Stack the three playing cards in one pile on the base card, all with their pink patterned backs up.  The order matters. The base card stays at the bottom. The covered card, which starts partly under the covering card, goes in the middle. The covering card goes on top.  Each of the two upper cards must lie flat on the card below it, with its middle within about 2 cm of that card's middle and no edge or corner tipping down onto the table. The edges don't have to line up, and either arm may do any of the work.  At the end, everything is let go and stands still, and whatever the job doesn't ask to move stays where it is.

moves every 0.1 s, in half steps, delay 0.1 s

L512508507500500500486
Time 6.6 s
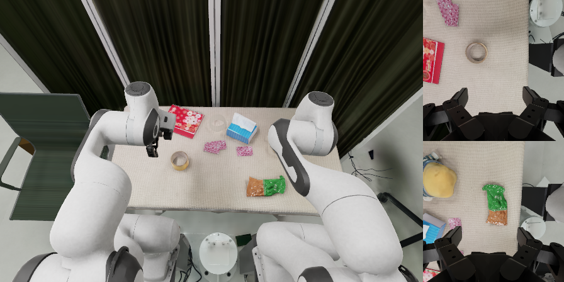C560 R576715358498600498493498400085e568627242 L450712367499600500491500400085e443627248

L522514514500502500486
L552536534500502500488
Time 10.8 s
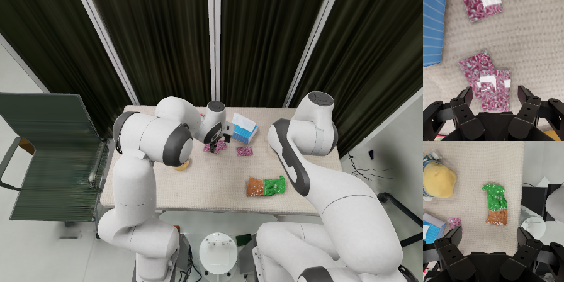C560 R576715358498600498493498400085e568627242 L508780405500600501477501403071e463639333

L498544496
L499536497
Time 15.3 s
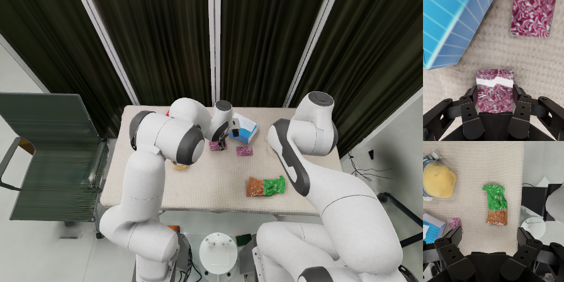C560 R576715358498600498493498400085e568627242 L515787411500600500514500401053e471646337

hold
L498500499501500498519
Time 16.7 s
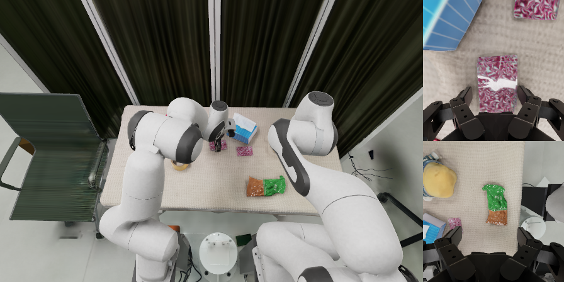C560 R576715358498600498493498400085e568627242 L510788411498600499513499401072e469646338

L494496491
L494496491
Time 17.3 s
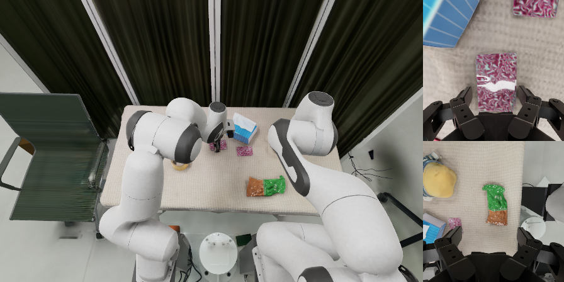C560 R576715358498600498493498400085e568627242 L509788410500600500514500401072e469645338

L503496499
L504496500
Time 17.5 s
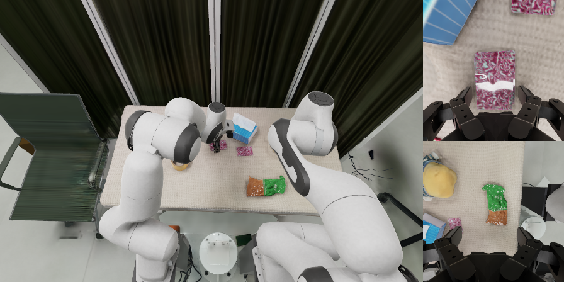C560 R576715358498600498493498400085e568627242 L508788409500600500514500401072e468645338

L505496503
L503496502
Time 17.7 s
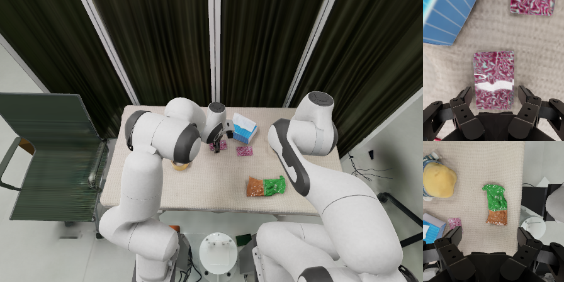C560 R576715358498600498493498400085e568627242 L508788409500600500514500401072e468644337

L502498504
hold
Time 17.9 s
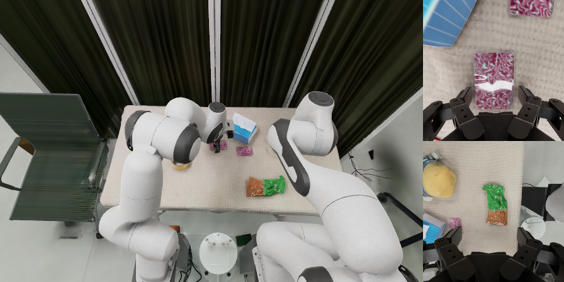C560 R576715358498600498493498400085e568627242 L509788409500600500514500401072e468644337

hold
hold
L501498503500500500460
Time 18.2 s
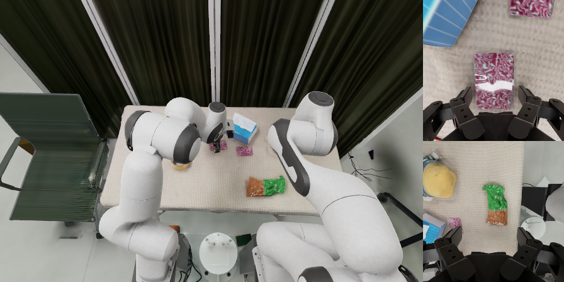C560 R576715358498600498493498400085e568627242 L509788409500600500514500401072e468644337

L501496503500500500460
L501494503500500500460
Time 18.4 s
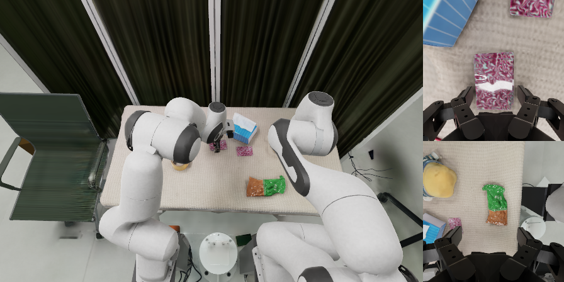C560 R576715358498600498493498400085e568627242 L509788410500600500514500401062e468644337

L500496500500500500460
L503486495499500502460
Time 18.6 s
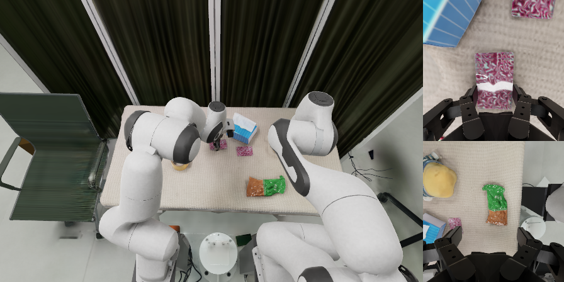C560 R576715358498600498493498400085e568627242 L509787410500600501514501401053e468644337

L509472494499500502460
L543454479497500501460
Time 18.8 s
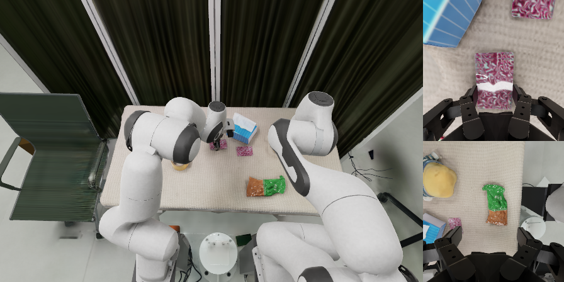C560 R576715358498600498493498400085e568627242 L509786410500600501514501401053e468644337

L575440466
L614448452499494502490
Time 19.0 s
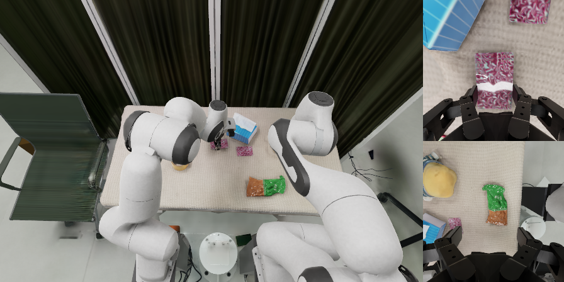C560 R576715358498600498493498400085e568627242 L511784410501600501513501401053e468642335

L638462444499490502490
L641484446499488502490
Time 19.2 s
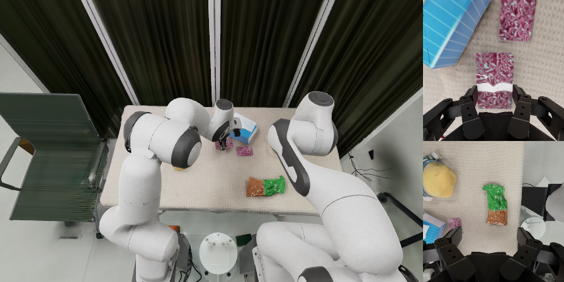C560 R576715358498600498493498400085e568627242 L519779406501600501513501401053e470641332

L631504454498486503490
L603524474498486503490
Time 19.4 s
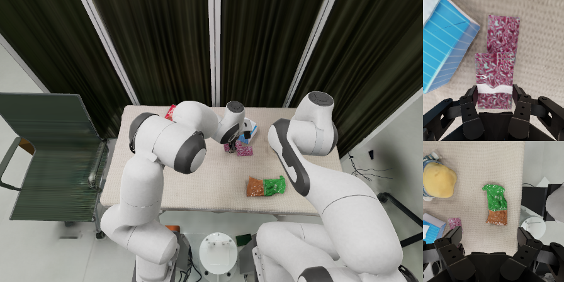C560 R576715358498600498493498400085e568627242 L530777401501600501515501401053e473640330

L582540492498484503490
L553554509498486503490
